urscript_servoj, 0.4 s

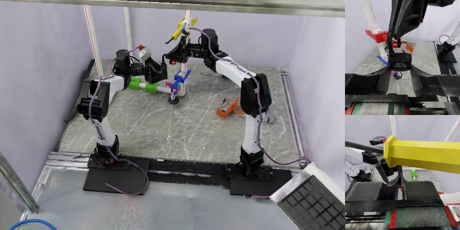R joints 33 101 90 7 -49 -2, 355 77 350, 14 99 -4, 99 -14 -2, 8. L joints -8 83 49 31 66 1, 340 99 264, 28 -96 -1, -96 -28 1, 53. Camera -740 -45 1165, 67 7 -74, 9 -100 -1
servoj([0.5778, 1.7678, 1.5750, 0.1169, -0.8472, -0.0369]) # right
rq_move(231) # right
servoj([-0.1331, 1.4424, 0.8561, 0.5438, 1.1487, 0.0200]) # left
rq_move(101) # left

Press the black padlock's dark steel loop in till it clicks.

servoj([0.5754, 1.7696, 1.5852, 0.1203, -0.8518, -0.0467]) # right
rq_move(255) # right
servoj([-0.1369, 1.4453, 0.8699, 0.5324, 1.1394, 0.0257]) # left
rq_move(223) # left
